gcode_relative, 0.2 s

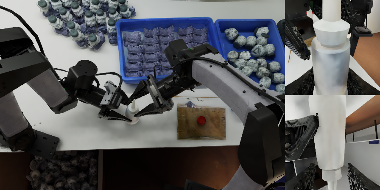R 175 19 126, -60 65 -47, -76 -64 9, 49. L 170 28 65, -7 -98 -21, -100 6 2, 45. Camera -3 -3 700, 36 2 -93, 30 -95 9

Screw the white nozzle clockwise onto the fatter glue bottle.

T1 G91 G1 X2.8 Y-2.7 Z1.2 A-5.6 B-4.6 C0.3 S49.4
T2 G91 G1 X0.0 Y0.0 Z0.0 A0.0 B0.0 C0.0 S0.0
